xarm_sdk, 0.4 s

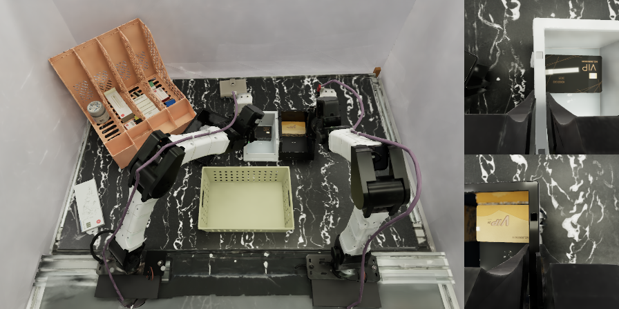R 449 -249 72, 75 6 -66, -2 -99 -11, 8. L 444 -28 58, 77 -8 -63, -1 -99 11, 8. Camera -196 -34 984, 51 5 -86, 3 -100 -4
right.set_servo_cartesian([449.1, -249.4, 71.7, -170.7, -48.3, -8.1])
right.set_gripper_position(78)
left.set_servo_cartesian([443.6, -28.0, 57.7, 170.1, -50.0, 6.9])
left.set_gripper_position(75)

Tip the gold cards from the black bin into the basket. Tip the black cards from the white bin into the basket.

right.set_servo_cartesian([453.9, -266.3, 162.1, -171.3, -52.2, -8.6])
right.set_gripper_position(0)
left.set_servo_cartesian([440.5, -27.8, 55.9, 171.6, -49.1, 4.8])
left.set_gripper_position(0)
